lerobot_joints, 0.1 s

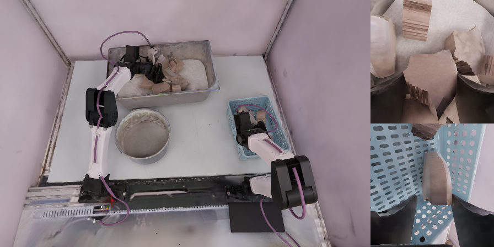R joints 11 72 29 -25 43 -11, 217 -388 66, 40 -63 -67, 6 -71 70, 56. L joints -11 144 123 -23 44 18, 576 81 89, 38 -79 -49, -81 -54 23, 68. Camera -158 -29 966, 46 -1 -89, -1 -100 1
{"right_j1.pos": 10.9, "right_j2.pos": 71.9, "right_j3.pos": 28.5, "right_j4.pos": -24.6, "right_j5.pos": 43.3, "right_j6.pos": -11.3, "right_grip.pos": 66, "left_j1.pos": -11.1, "left_j2.pos": 144.3, "left_j3.pos": 122.8, "left_j4.pos": -22.7, "left_j5.pos": 44.2, "left_j6.pos": 18.4, "left_grip.pos": 81}

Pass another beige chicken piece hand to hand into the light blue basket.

{"right_j1.pos": 14.8, "right_j2.pos": 68.7, "right_j3.pos": 35.9, "right_j4.pos": -40.2, "right_j5.pos": 45.4, "right_j6.pos": -2.5, "right_grip.pos": 66, "left_j1.pos": -10.2, "left_j2.pos": 141.1, "left_j3.pos": 125.5, "left_j4.pos": -28.6, "left_j5.pos": 45.4, "left_j6.pos": 19.1, "left_grip.pos": 68}
